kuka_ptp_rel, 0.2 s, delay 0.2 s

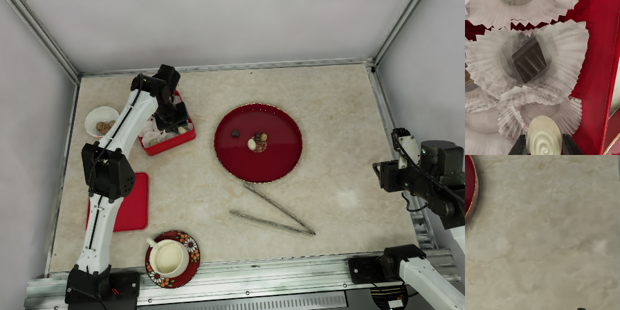R joints 5 50 51 -52 -1 0, 245 -377 207, 62 6 -78, 9 -100 -1, 44. L joints -22 150 142 -77 12 -35, 474 180 55, 2 -22 -97, 23 -95 22, 27. Camera -10 37 927, 40 -2 -92, -6 -100 0

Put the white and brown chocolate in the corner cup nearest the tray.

R: GRIP(43.6)
L: PTP_REL {A1 -0.04, A2 0.00, A3 -0.17, A4 0.11, A5 -0.09, A6 -0.02}
L: GRIP(22.7)
